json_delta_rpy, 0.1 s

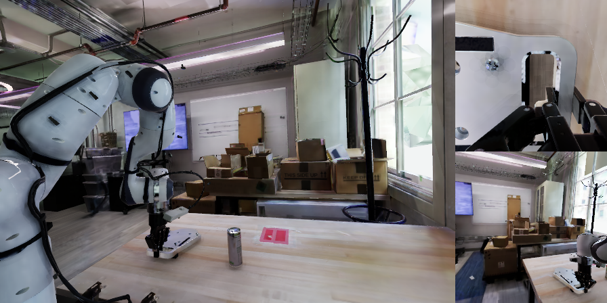R 441 38 40, -13 0 -99, -99 -4 13, 20. Camera -212 -494 472, 95 30 -4, 30 -95 -6

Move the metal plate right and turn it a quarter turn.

{"arm": {"position": {"x": 0.1, "y": -0.2, "z": -2.4}, "rotation": {"roll": -0.1, "pitch": -0.1, "yaw": -0.2}, "grip": 0.00}}
